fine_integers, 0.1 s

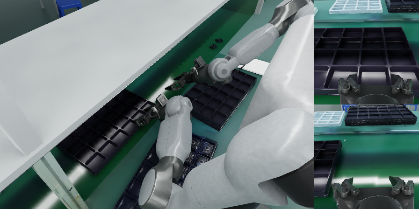R 498 -295 84, 77 0 -64, 0 -100 0, 88. L 532 -62 29, 76 0 -64, 0 -100 0, 79. Camera 74 453 826, 39 -57 -72, -83 -56 0
49779,-29454,8377,-28442,-33,-13335,8824,53180,-6189,2929,28460,-9,13233,7877

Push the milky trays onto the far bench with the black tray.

49800,-29433,8402,-28434,-35,-13346,8939,53372,-6203,3614,28413,5,13353,3727
